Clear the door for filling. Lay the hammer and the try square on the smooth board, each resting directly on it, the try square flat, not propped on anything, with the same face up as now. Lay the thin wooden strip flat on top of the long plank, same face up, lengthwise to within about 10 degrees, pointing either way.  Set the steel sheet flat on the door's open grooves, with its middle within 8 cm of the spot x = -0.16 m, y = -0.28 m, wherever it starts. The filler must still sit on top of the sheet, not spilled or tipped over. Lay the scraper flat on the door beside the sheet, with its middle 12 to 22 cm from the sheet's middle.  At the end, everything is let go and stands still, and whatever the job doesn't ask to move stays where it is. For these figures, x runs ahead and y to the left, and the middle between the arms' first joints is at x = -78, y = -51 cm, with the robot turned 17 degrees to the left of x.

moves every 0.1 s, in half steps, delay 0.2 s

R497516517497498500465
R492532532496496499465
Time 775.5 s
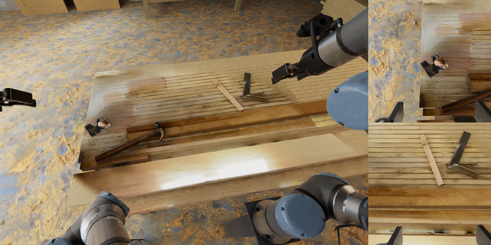C556 R582602360492590543598500518087 L381596329492587549599499516087

R486562563490494496465
R481588587487490496490
R477614614483488494478
R475634633479486493493
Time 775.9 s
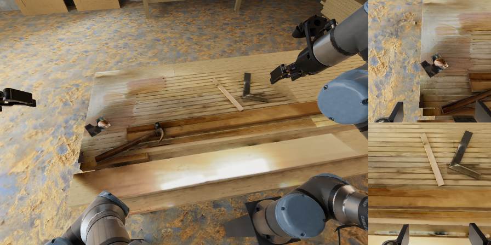C556 R580606365492591541598500520060 L381596329492587549599499516087

R472648644476484493500
R470654651476484493500
R470656656476484493500
R469658658476484493500
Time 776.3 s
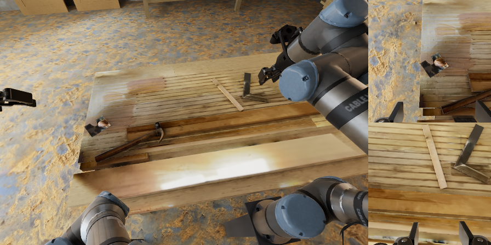C556 R577623381493594532596498526052 L381596329492587549599499516087

R469658658476484493500
R469658658476484493500
R469660658476484493500
R470660659478482491500
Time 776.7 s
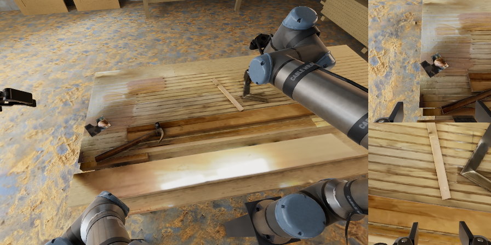C556 R573641400494597522594498533052 L381596329492587549599499516087

R470660659478482491500
R470660659478482491500
R469662655475482491500
R470666648475482491500
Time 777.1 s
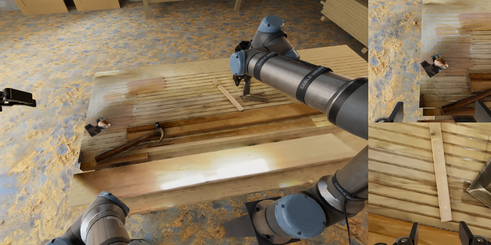C556 R569660420497599512592498540052 L381596329492587549599499516087

R477662625479486493500
R480658603485490495500
R487634570490494498500
R492612544494498500500
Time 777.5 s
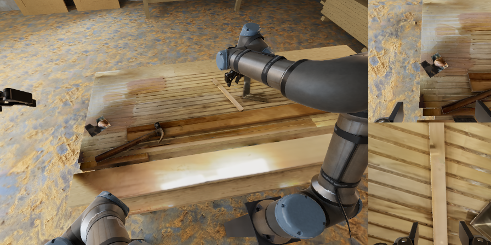C556 R566679436500600502589499546052 L381596329492587549599499516087

R497576525
R498548513
R500526506
R500514503
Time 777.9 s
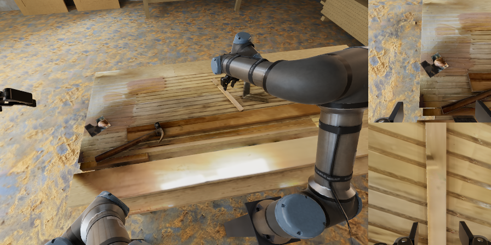C556 R565692442500600500588500547052 L381596329492587549599499516087

R501506501
hold
hold
R500496500
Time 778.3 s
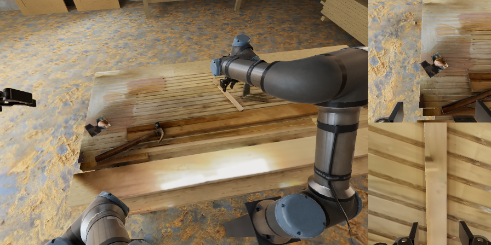C556 R565694442500600500588500547052 L381596329492587549599499516087

R500496500
R500496500
R500496500
R500496500
R500496500
R500496500
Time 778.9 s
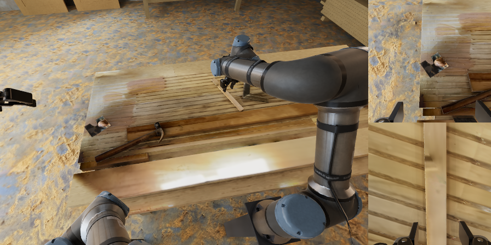C556 R565694442500600500588500547052 L381596329492587549599499516087

hold
hold
hold
hold
hold
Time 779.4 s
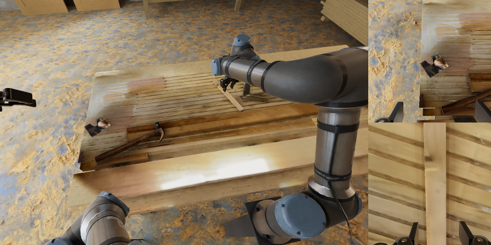C556 R565693442500600500588500547052 L381596329492587549599499516087

R499522499
R496542499
R496552499
R497558497
R497550497
R497540497
R499528499
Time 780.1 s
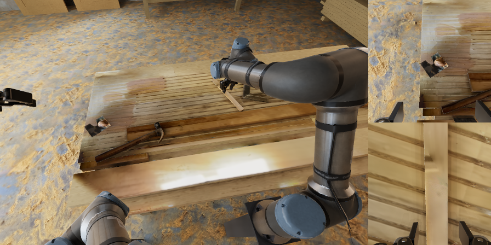C556 R565698442499600500588500547052 L381596329492587549599499516087

R499520499
R499514499499500499460
R500510497499500499460
R500508497499500499460
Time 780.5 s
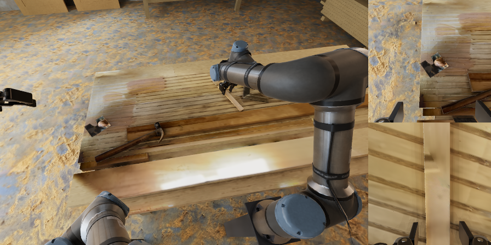C556 R565701442499600500588500547052 L381596329492587549599499516087

R499506499
R499504499499500499462
R499504499500500500471
R499484499500500500471
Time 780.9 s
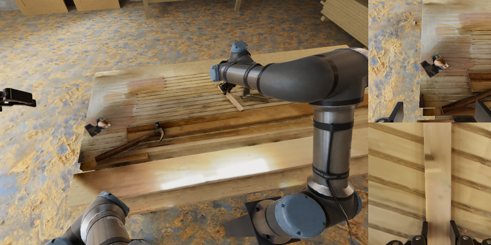C556 R565702442500600500588500547029 L381596329492587549599499516087

R499466499500500500471
R499436499
R500408500
R499398504
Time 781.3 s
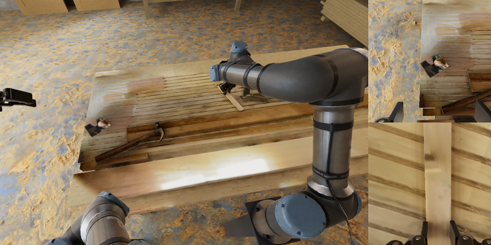C556 R565701441501600499588500547029 L381596329492587549599499516087

R500402503
R500426503
R500448503
R500466503
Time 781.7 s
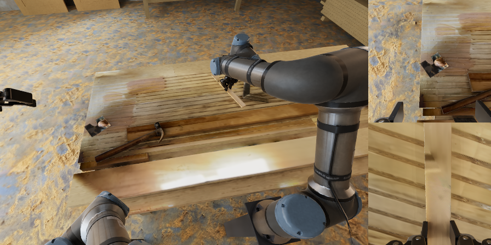C556 R564689441501600499588500547029 L381596329492587549599499516087

R500478503
R500486503
R500492503
hold
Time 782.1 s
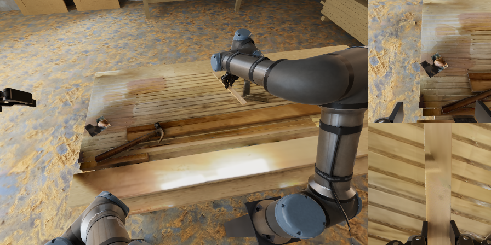C556 R564686442500600500588500547029 L381596329492587549599499516087

hold
R500506500
R500506500
R500506500
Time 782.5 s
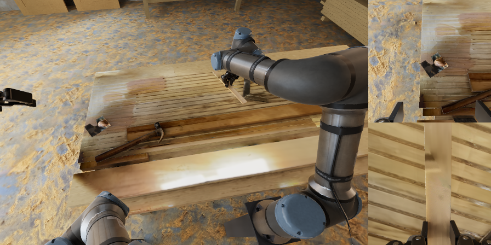C556 R564685442500600500588500547029 L381596329492587549599499516087

R501506499
R500506497
R500506497
R500504497
hold
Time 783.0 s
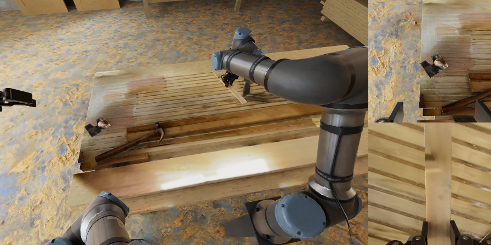C556 R564685442500600500588500547029 L381596329492587549599499516087

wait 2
R503500483500488500490
R506498463500476500490
R511498431500454500490
R514492405501434501490
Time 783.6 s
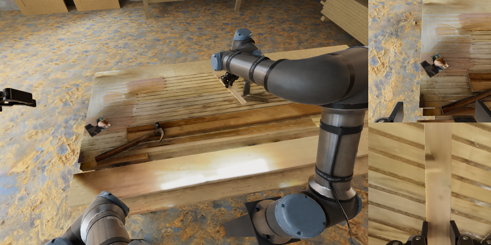C556 R565687441500600499587500549029 L381596329492587549599499516087

R518492377501416501490
R521492358501402501490
R523492345501394501490
R524494338500388500490
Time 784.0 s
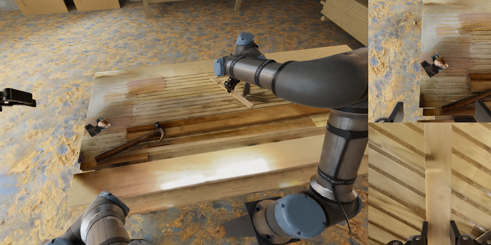C556 R567686428500600499570500572029 L381596329492587549599499516087

R526494334500386500490
R526494331500384500490
R523498348501388501490
R522500365503394500490
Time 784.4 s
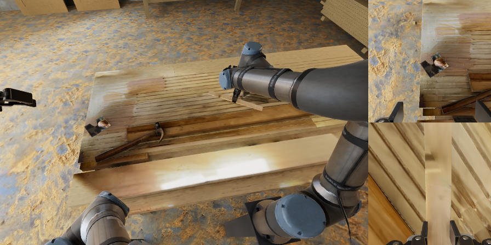C556 R570686409500600499530501595029 L381596329492587549599499516087

R516520396503422500490
R511536420503448500490
R508544448503470500490
R505546470500484500490
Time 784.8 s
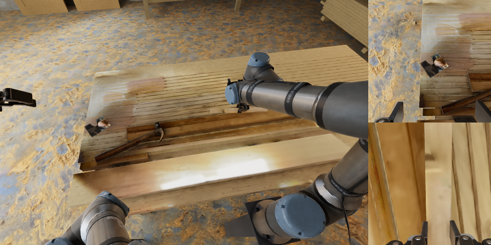C556 R572687393500600500491500600029 L381596329492587549599499516087

R502536484500492500490
R500530494
R500520497
R500512500
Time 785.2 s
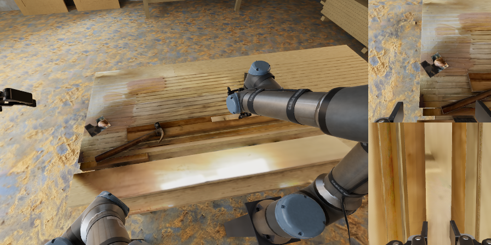C556 R573693389500600500484500599029 L381596329492587549599499516087

R499506501501500501527
R499502501501500501527
R499500501501500501527
R499500501500500500527
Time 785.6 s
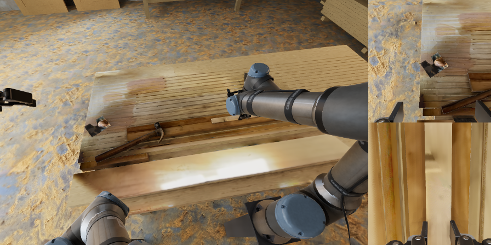C556 R573694389500600500484500599029 L381596329492587549599499516087

R500498500500500500520
R500498500500500500506
hold
hold
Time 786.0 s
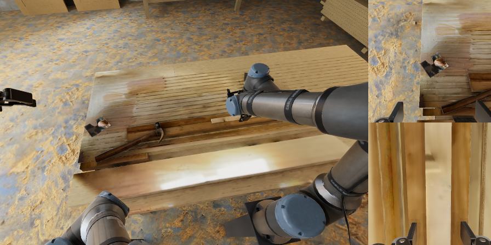C556 R573694389500600500484500599056 L381596329492587549599499516087

R501474501
R501452501
R515420521501504499500
R530396540501510499500
R564414583501522499500
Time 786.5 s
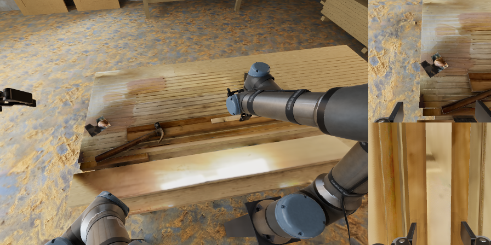C556 R573691389500600500484500599056 L381596329492587549599499516087

R591440618500534500500
R615470645500542500500
R630494661500546500500
R636510669500550500500
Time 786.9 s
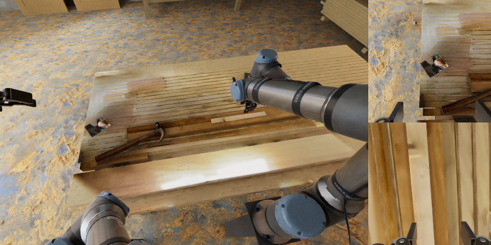C556 R581681400500600500494500600056 L381596329492587549599499516087

R638522672500552500500
R625544652500546500500
R609564633500538500500
R578574592500524500500
